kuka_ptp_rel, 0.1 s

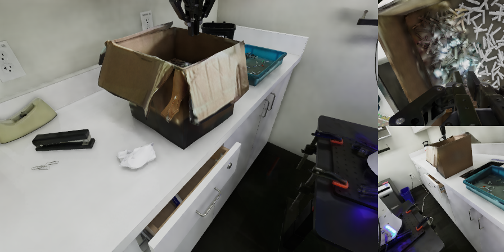R joints 16 20 -11 -79 3 99 37, 659 82 289, -1 0 -100, 55 84 -1, 15. Camera 398 623 439, 35 -68 -64, -89 -45 -1

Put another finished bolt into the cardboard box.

PTP_REL {A1 -1.29, A2 -1.21, A3 -0.77, A4 -0.89, A5 -0.01, A6 -0.31, A7 -2.50}
GRIP(14.4)
